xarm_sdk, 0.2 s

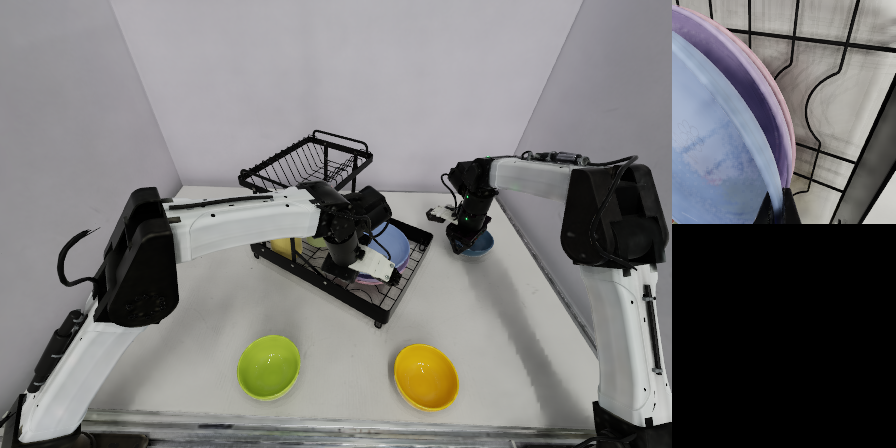R 464 -327 43, 10 -10 -99, -70 70 -14, 38. L 334 -29 94, 35 -16 -92, -82 42 -39, 5. Camera -90 4 591, 76 0 -66, 2 -100 1
right.set_servo_cartesian([463.8, -326.9, 43.2, -172.0, 0.2, -135.1])
right.set_gripper_position(336)
left.set_servo_cartesian([334.2, -28.9, 93.8, -157.2, 0.6, -116.6])
left.set_gripper_position(42)

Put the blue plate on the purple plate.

right.set_servo_cartesian([459.5, -327.3, 38.8, -172.1, -0.4, -135.1])
right.set_gripper_position(179)
left.set_servo_cartesian([337.7, -28.9, 75.4, -157.5, 1.7, -116.1])
left.set_gripper_position(158)
